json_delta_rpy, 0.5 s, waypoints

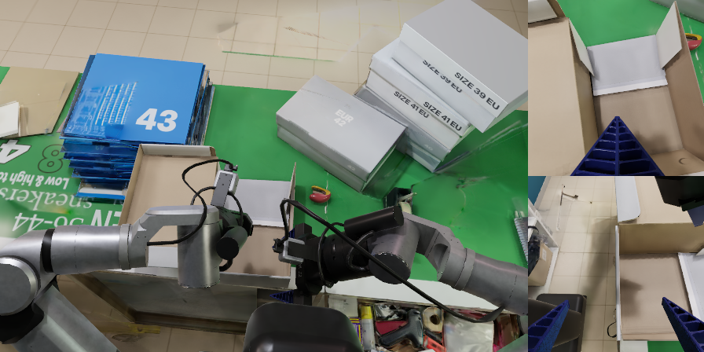R 279 14 173, -3 74 -67, 100 4 0, 103. L 388 123 184, 58 -8 -81, -13 -99 0, 0. Camera 19 28 1030, 49 3 -87, 10 -100 2

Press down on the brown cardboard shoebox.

{"right": {"position": {"x": 0.0, "y": 0.1, "z": -0.5}, "rotation": {"roll": -0.1, "pitch": 0.0, "yaw": 0.0}}, "left": {"position": {"x": 2.1, "y": -13.2, "z": -3.7}, "rotation": {"roll": -0.1, "pitch": 0.9, "yaw": 0.8}}}
